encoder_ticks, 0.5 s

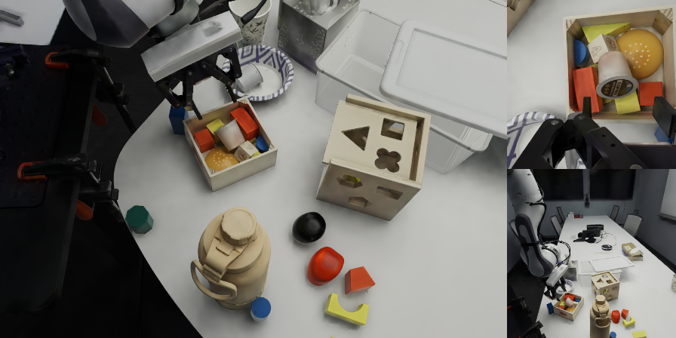R joints 17 31 -12 -141 -122 167 20, 397 31 100, 29 -24 -92, -92 -34 -20, 64. Camera 432 -387 663, 4 45 -89, 100 -7 1
2242,2395,1914,442,657,3949,2272,64

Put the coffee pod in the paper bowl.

2238,2413,1935,445,585,3907,2298,64
